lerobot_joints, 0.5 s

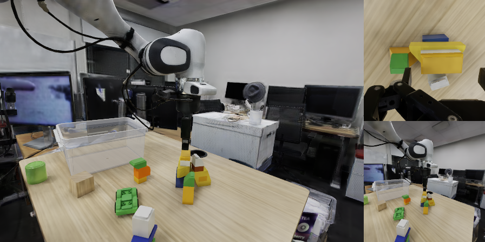R joints -15 23 -12 -100 6 123 31, 592 -277 145, -1 0 -100, 86 52 -1, 88. Camera 135 -585 356, 79 57 -23, 59 -80 5
{"j1.pos": -14.9, "j2.pos": 23.0, "j3.pos": -11.6, "j4.pos": -100.3, "j5.pos": 6.4, "j6.pos": 123.2, "j7.pos": 30.7, "grip.pos": 100}

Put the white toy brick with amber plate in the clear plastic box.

{"j1.pos": -15.9, "j2.pos": 27.2, "j3.pos": -10.5, "j4.pos": -100.5, "j5.pos": 7.4, "j6.pos": 127.7, "j7.pos": 27.9, "grip.pos": 100}
